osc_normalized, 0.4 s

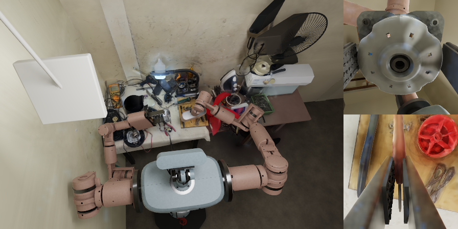R 491 -132 53, 30 5 -95, 20 -98 1, 6. L 393 40 325, -1 -97 25, 1 25 97, 75. Camera -134 34 1344, 46 -3 -89, -11 -99 -2

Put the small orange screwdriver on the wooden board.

[0.001, -0.004, -0.133, 0.000, 0.000, 0.000, 1.00, 0.000, 0.000, 0.000, 0.000, 0.000, 0.000, 0.16]
